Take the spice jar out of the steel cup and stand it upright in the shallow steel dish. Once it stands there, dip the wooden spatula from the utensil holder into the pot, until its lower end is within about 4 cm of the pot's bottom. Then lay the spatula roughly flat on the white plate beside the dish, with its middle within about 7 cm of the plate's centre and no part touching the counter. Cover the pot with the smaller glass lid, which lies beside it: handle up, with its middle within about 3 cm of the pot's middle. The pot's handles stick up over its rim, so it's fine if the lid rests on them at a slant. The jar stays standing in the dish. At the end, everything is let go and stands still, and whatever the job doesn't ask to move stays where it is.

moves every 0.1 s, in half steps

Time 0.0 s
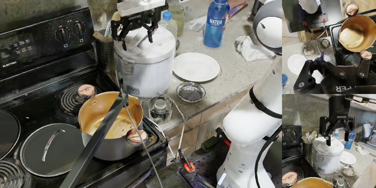C543 R496652468515598486407509464088e579584404

R510528501501500502482
R520556503505500504482
R523564504505500504485
R532574505506500506495
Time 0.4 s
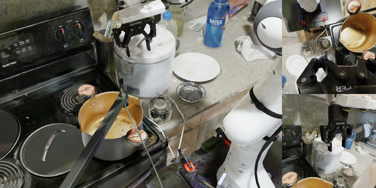C543 R497659468515598486407509464070e580584403

R540578506507500508500
R544582505508498510500
R548586503509498511500
R548586501510498510500
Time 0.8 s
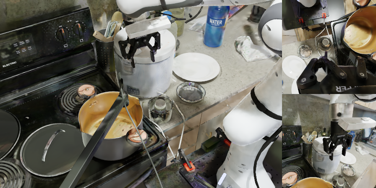C543 R501672470512599488407507464070e582584401

R547586499510500510500
R547586499509500511500
R547586502509500511500
R545584503509500511500
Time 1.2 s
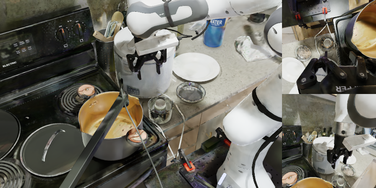C543 R506686471509599492407506464070e585584398

R545584503509500511500
R542584502509500511500
R539578501509500511500
R532556501506500511500
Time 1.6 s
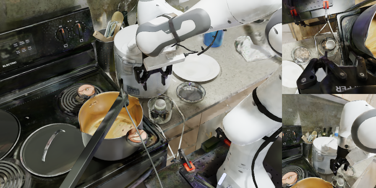C543 R511700471506600495406504465070e585584397

R528544501505498509500
R524536503505498509500
R520532503505500509500
R520528503504500507500
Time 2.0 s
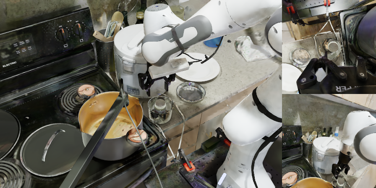C543 R514706472503600497407502464070e585584398

R517524502504500507500
R514520504503500505500
R511516503503500505500
R511516503
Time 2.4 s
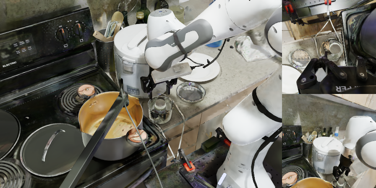C543 R516710471502600498406501465070e585584398

R510516506
R510516506
R507512505
R506508506
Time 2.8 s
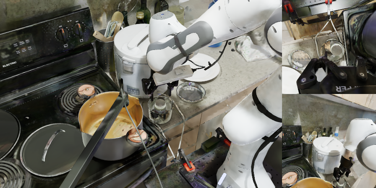C543 R517712471502600499406501465070e585584398

R503504505
R501502506
R501502506
R501502506
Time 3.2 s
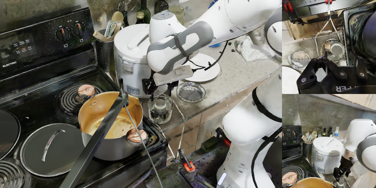C543 R517712472501600499406501465070e585584398

R502502504
hold
hold
hold
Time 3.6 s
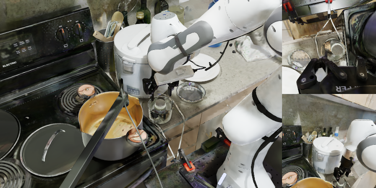C543 R517712472501600499406500465070e585584398

hold
hold
R500510500
R500522500
R499536498
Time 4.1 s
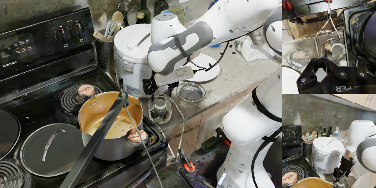C543 R517714472500600499406500465070e585584399

R499544498
R499544498
R499538498
R499530498
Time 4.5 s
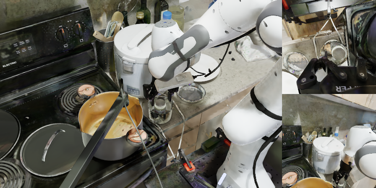C543 R517720472500600498406499465070e582583402

R497522499
R497518499
R498518501
R500518500
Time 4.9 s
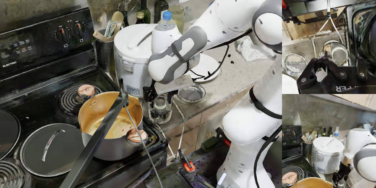C543 R517722472500600498406499465070e581583405

R500520500
R500514500
R500510500
R500504500
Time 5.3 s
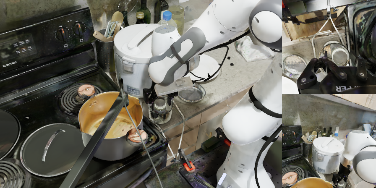C543 R517724472499600498406499465070e580584406

hold
R500500500504498498460
R500500500504498498460
R500500500504498498460
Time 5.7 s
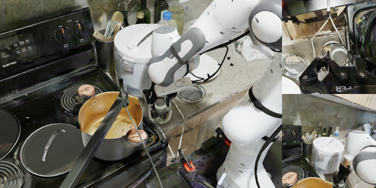C543 R517724471500600498407499464052e579584406

R502500499502500499460
R503500501502500499460
R503500501502502499460
R503500501502502499460
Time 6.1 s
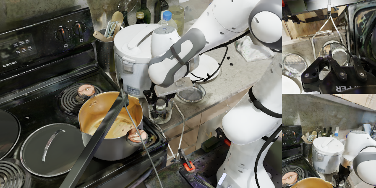C543 R517725472500600499407500464046e579584406

R502500499500502500460
hold
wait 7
R501482502
R502466504
